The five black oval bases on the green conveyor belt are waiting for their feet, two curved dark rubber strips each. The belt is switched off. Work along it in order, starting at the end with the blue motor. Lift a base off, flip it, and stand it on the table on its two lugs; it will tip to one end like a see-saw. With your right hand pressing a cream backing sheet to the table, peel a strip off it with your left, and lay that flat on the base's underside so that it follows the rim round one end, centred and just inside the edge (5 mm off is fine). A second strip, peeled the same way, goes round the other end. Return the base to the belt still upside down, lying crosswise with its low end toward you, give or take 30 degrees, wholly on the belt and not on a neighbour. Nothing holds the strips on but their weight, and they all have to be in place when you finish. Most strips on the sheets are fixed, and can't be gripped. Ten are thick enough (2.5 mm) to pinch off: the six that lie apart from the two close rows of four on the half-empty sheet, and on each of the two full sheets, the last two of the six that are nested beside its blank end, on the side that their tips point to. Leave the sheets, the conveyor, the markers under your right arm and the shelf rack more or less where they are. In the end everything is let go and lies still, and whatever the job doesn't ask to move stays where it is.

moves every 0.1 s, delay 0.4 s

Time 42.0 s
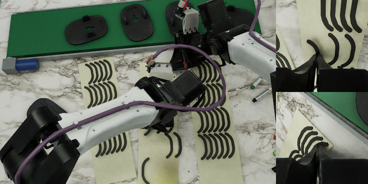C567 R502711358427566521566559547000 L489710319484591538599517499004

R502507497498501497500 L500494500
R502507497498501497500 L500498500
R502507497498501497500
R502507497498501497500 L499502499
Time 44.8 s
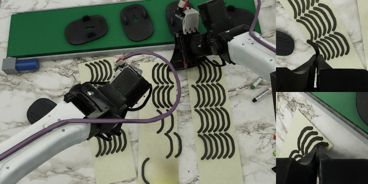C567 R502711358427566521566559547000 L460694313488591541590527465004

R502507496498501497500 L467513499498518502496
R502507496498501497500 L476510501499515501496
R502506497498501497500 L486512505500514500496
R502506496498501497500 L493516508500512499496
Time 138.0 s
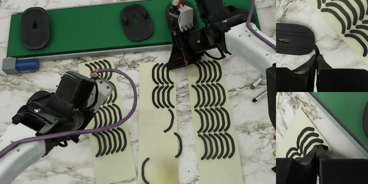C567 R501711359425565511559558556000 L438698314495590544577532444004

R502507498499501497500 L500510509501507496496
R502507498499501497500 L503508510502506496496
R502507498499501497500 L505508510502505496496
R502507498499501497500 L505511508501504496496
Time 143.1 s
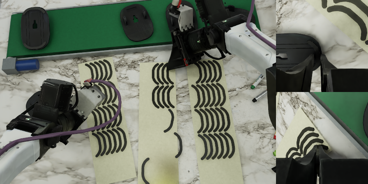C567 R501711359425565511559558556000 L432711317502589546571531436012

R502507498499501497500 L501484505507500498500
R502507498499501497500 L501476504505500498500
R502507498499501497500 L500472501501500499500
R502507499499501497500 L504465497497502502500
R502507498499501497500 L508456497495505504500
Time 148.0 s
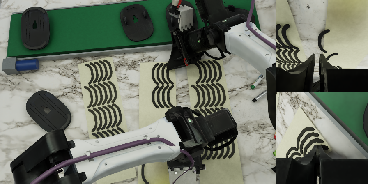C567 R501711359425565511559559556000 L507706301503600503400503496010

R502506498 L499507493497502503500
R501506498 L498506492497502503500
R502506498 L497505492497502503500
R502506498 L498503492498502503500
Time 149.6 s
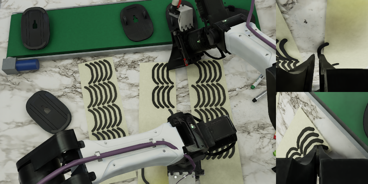C567 R501711359425565511559559556000 L507711299501600500400501498010

R502506498 L501498501
R502506498 L501498500
R502506498 L501498500
R502506498 L500499503500499500508
R502506498 L498499506500498501508
R502506498 L498501506499498502507
R502506498 L498503507499497503500
R502506498 L498506507499497503500
R502506498 L496510507499497503500
R502506498 L495511505499497503500
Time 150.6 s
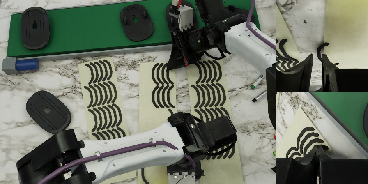C567 R501711359425565511559559556000 L507711299501600500400501498017

R502506498 L495509505499497502500
R502506498 L496509505499497502500
R502506498 L496509505499498502500
R502506498 L496510504499498502500
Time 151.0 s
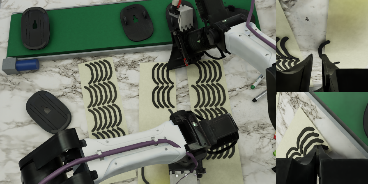C567 R501711359425565511559559556000 L507711299501600500400501498018

R502506498 L496510504499498502500
R502506498 L497511504
R502506498 L497512504
R502506498 L497513504
R502506498 L497513504
R502506498 L497512504
R502506498 L497511504
R502506498 L496511504
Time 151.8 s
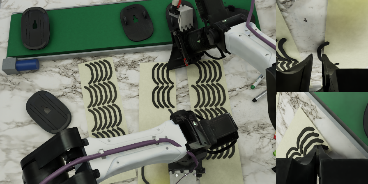C567 R501711359425565511559559556000 L507712299500600500400500498018

R502506498 L496511504
R502506498 L496511504
R502506498 L496510503
R502506498 L497507502
R502506498 L498506501
R502506498 L498505501
R502506498 L498505501
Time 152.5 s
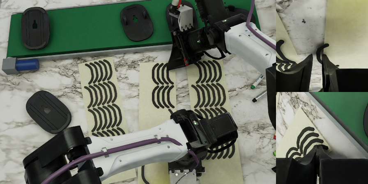C567 R501711359425565511559559556000 L507713300499600499400499497018

R502506498 L498505501
R502506498 L498505501
R502506498 L498505501
R502506498 L498505501
R502506498 L498505501
R502506498 L498505501
R502506498 L498505501
R502506498 L498505501500499501482
R502506498 L498505501500499501482
R502506498 L500505501500500500488
R502506498 L503505501
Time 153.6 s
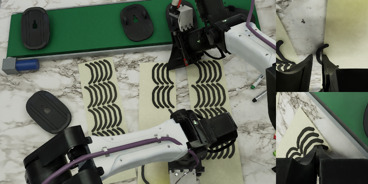C567 R501711359425565511559559556000 L507713300499600499400499497018

R502506498 L503502501497500501500
R502506498 L503500500494500503500
R502506498 L503497500490500505496
R502506498 L503495500488500506496
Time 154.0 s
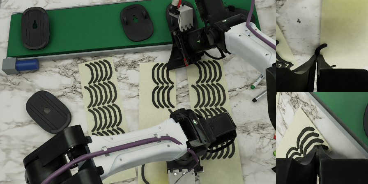C567 R501711359425565511559559556000 L505713300497600499400497496005

R502506498 L502492499491501505496
R502506498 L500488497494502504496
R502506498 L499485497498503502496
R502506498 L501481498
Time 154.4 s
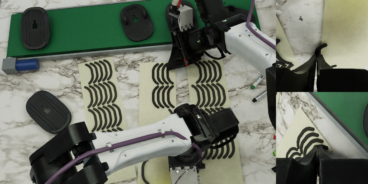C567 R501711359425565511559559556000 L506713301494600494400494494005

R502506498 L501478498
R502506498 L501476497
R502506498 L501478497
R502506498 L501480497
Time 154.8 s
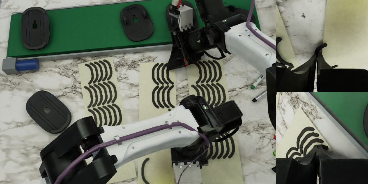C567 R501711359425565511559559556000 L506713301491599488401490494005

R502506498 L501481497
R502506498 L502481498
R502506498 L502482498
R502506498 L502482498
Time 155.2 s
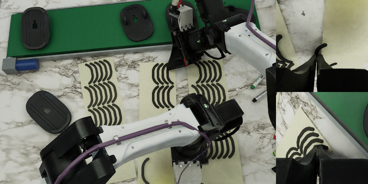C567 R501711359425565510559559556000 L506712301490599488401490494005

R502506498 L502483498
R502506498 L502487498
R502506498 L501489498
R502506498 L502491498
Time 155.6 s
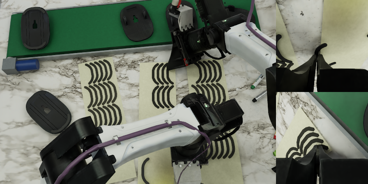C567 R501711359425565510559559556000 L506711301490599488401489495005

R502506498 L502493499
R502506498 L503495499
R502506498 L502499500
R502506498 L501502500
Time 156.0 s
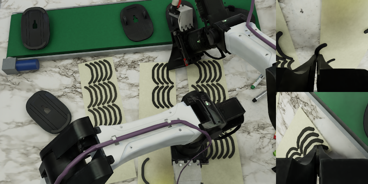C567 R501711359425565510559559556000 L506709301489599487401488496005

R502506498 L501502500
R502506498 L501502500
R502506498 L501502500
R502506498 L501502500
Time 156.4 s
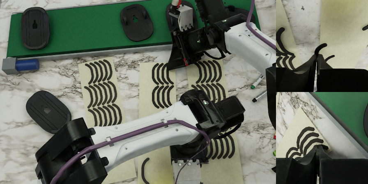C567 R501711359425565510559559556000 L506706301490599488401490496005

R502506498 L501502500
R502506498 L501502500
R502506498 L501502500
R502506498 L501502500
R501502499500501498500 L501497499500496500496
R501498500 L502493498501493501496
R501493501502501499500 L502485499502488502496
R500488501503501499500 L500478498503484503496
R500483502504501500500 L489477501503479506496
R500477503505501500500 L479479504504475508496
R500468502504501500500 L468483507504472509496
R501459501503501499500 L463485509506471509496
R502445497502502497500 L458485512507470508496
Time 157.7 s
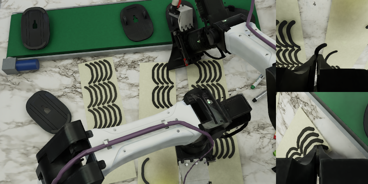C567 R501711359425565510559559556000 L509702301494599490401493488005

R503432494502502495500 L454484515508469507496
R500432497505502498500 L460489512506476506496
R505424494509503495500 L460492512506476506496
R504429500512503498500 L470497508505483505496
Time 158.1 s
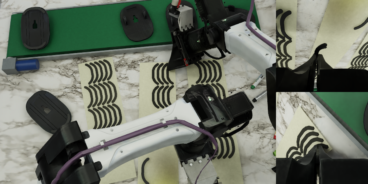C567 R501711358427568509561558554000 L505698301491599491406489467005

R511428495512504493500 L465497509505480506496
R508436498512504496500 L472497509505484504496
R516442490512506490500 L466496512506480504496
R520443484513507487500 L460495515508476504496
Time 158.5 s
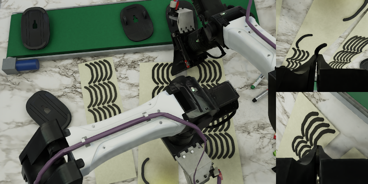C567 R504706353435576504568555549000 L497694304490599494416489447005

R527445477513509482500 L455495517509472504496
R529445475514510481500 L452495519510470503496
R531449476515511480500 L453496519511470503496
R532455477514512480500 L453497518511470503496
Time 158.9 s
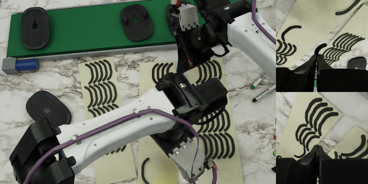C567 R508699349445583507575545548000 L490694305487599495425487435005

R530460480514512483500 L454498518511470503496
R527462484513512485500 L454498518511470503496
R522465489513511489500 L454498518511470502496
R517465494513510493500 L454498517512470502496
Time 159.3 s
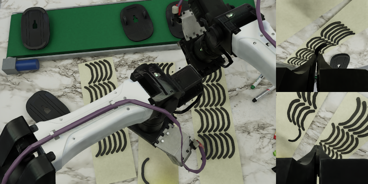C567 R516692339467593514585523548000 L477692309486599498444491417005

R511468499512508498500 L454498516512471502496
R506469502511507502500 L454498516512471502496
R501470505510506505500 L454498517512471502496
R498471505510505506500 L454499517512471502496
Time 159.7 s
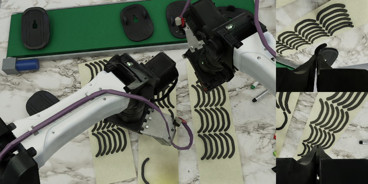C567 R523689331487597519590504544000 L465691314485599502469497405005

R497471505510504506500 L454499517512471502496
R497471505510504507500 L454499516512471501496
R496472505509504507500 L455499516512471501496
R496477506508503506500 L454499516512471501496
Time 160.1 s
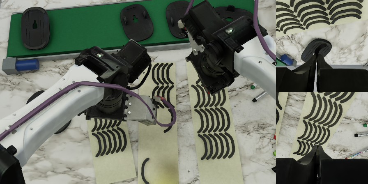C567 R526688330493598520591497542000 L453690317484599505495504400005

R496486506506501504500 L455499516512471501496
R496494506503500502500 L454499516512471501496
R497499505 L454499515513471501496
R498500503 L454500515513472500496
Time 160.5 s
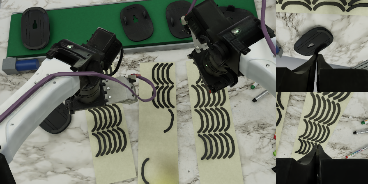C567 R526684330492596525592498539000 L441689322483598509521513403005

R498500503 L454503516513472500496
R498500503 L457505516512474500496
R498500502 L467506513510480501496
R498500502 L475513511508486502496
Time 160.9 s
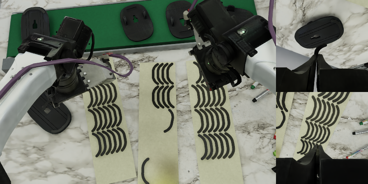C567 R526681331490595528593499538000 L429689326481597512546520413005

R499501502 L481518510506490502496
R499502501 L482521509504491502496
R500503500 L482519510504492502496
R500503500 L485517509503493502496
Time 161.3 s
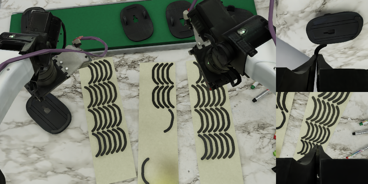C567 R526681331489595529593499538000 L419689330480597517564526427005

R500502500 L487519507502494502496
L489519505501495502496
L489520504500495502496
L489521504500496502496
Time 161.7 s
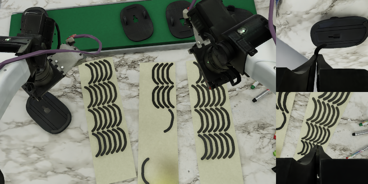C567 R525681331489595529593499538000 L416692332480596519568528432005

L489521504500496502496
L489519503500496502496
L490515503500496502496
L491512503500497502496
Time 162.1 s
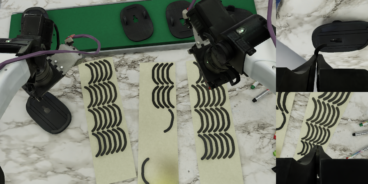C567 R525681331489595529593499538000 L415694333480596520568528433005

L491511502500497502496
L491511501500497502496
L491511501500497502496
L492510500499497502496
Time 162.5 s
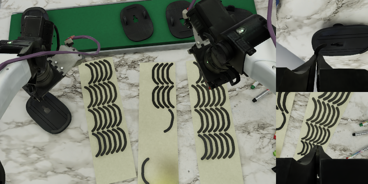C567 R525681331489595529593499538000 L415697334480596520569529433005

L495506501500498502496
L497501501
L498499501
hold
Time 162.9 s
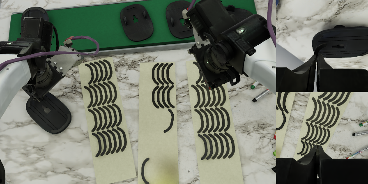C567 R525681331489595529592499538000 L414698334479596520570528434005

hold
hold
hold
hold
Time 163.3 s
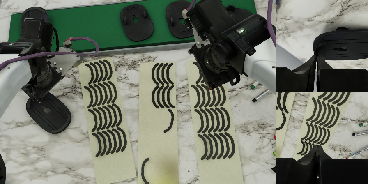C567 R525681331489595529592499538000 L413700334478596519570530435005

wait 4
L499501500500499500496
L497503500501497500496
L496505501501497500496
L496506501
L497506503
L499507504
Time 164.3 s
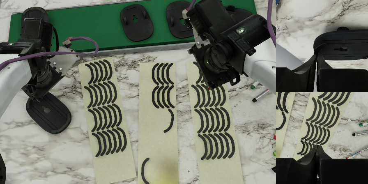C567 R525681331489595529592499538000 L412700334477595520570530436005

L499507504
L499508504
L499507503
L499506503
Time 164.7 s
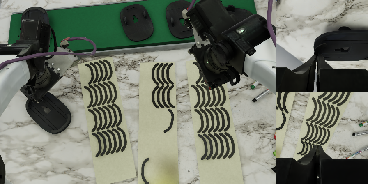C567 R525681331489595529592499538000 L411701334477595519572530438005

L500506502
L500506502
L500506502
L500505501
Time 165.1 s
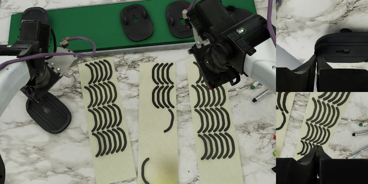C567 R525681331489595529592499538000 L411701335477595520572531438005

L500503501
hold
hold
hold
hold
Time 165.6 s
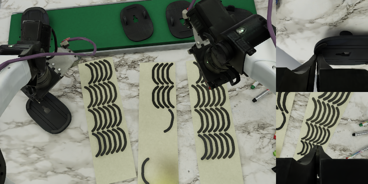C567 R525681331489595529592499538000 L411703335477595520572530438005

hold
L500500500500500500514
L500500500500500500505
hold
L500499500
L500496500501500500500
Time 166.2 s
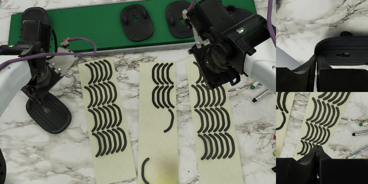C567 R525681331489595529592499538000 L411703335477595520572531438005

L500494501502500500500
L500489502504500500500
L500484502506500500500
L500474502505500500500
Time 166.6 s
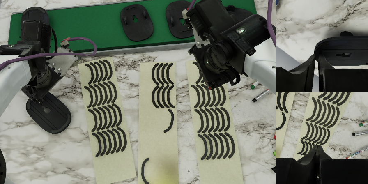C567 R525681331489595529592499538000 L411703335477595520572531438009

L500465501503500500500
L503455499502497500500
L505447498502493499500
L507454493504486498500
L510464487506480497500
L512477482508475497500
L513484483510473496500
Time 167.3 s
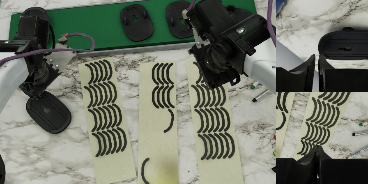C567 R525681331489595529592499538000 L411697336476595521573531439009

L514487486512472496500
L513491486513471496500
L512494486513470496500
L512495487513470495500
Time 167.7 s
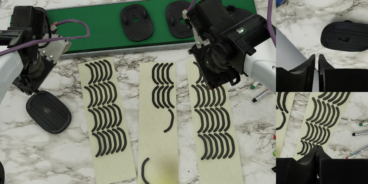C567 R525681331489595529592499538000 L412690334474595520583532454009

L512494490515470495500
L513494492516471495500
L513494493517471495500
L513494494518471495500
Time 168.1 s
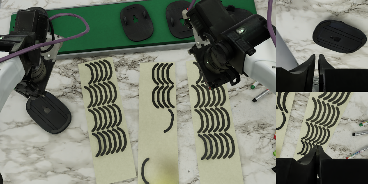C567 R525681331489595529592499538000 L415690331472594521592532479009

L512494495518471495500
L512494496518471495500
L512495496518471495500
L512495496518471495500
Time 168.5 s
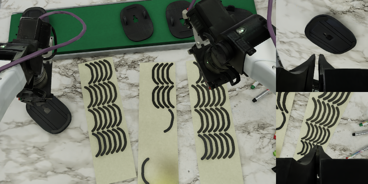C567 R525681331489595529592499538000 L418691327470593522595530507009

L511496495518471495500
L511496496519471495500
L510500496519472494500
L510503497519472494500
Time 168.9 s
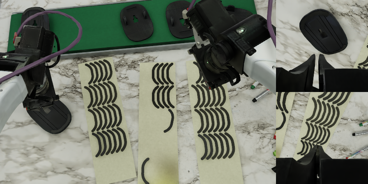C567 R525681331489595529592499538000 L420692325467591525591523535009

L508509499516478495500
L506512502513483497500
L504512505511488498500
L503509506509491499500
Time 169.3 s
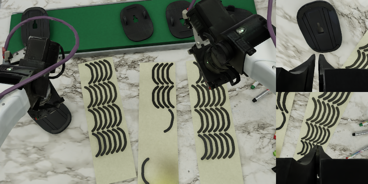C567 R525681331489595529592499538000 L423694322465590527580514559009

L502503508508494500500
L502502507507497500500
L501503506505498501500
L501506504504499501500
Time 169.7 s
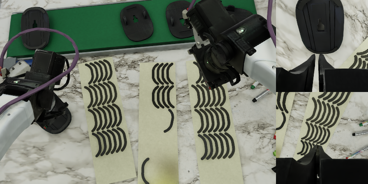C567 R525681331489595529592499538000 L424699320464589528570506571009

L501506504504499501500
L501507504503500501500
L501506503
L501503503
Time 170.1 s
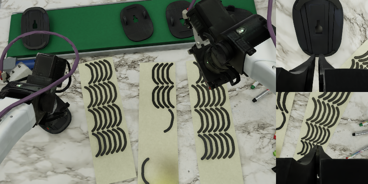C567 R525681331489595529592499538000 L425702321463588530567503574009

L501500503
L501499503
L501499502
L501499502
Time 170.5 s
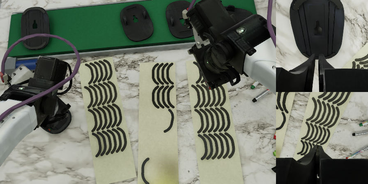C567 R525681331489595529592499538000 L425704321464588531567502574009

hold
hold
hold
hold
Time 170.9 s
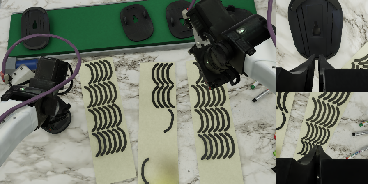C567 R525681331489595529592499538000 L425704321464588532567501574009

hold
hold
L500500499500500500540
L500500499500500500540
